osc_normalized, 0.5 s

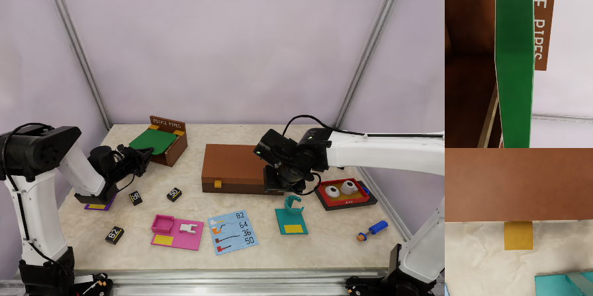R 253 -145 130, 45 0 -89, -2 -100 -1, 48. L 434 281 106, 84 -54 -9, 9 -3 100, 5. Camera -172 28 638, 76 -1 -65, -1 -100 1

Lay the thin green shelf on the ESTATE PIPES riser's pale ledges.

[0.004, 0.000, 0.001, -0.005, 0.004, 0.000, -0.05, 0.000, 0.000, 0.000, 0.000, 0.000, 0.000, 1.00]
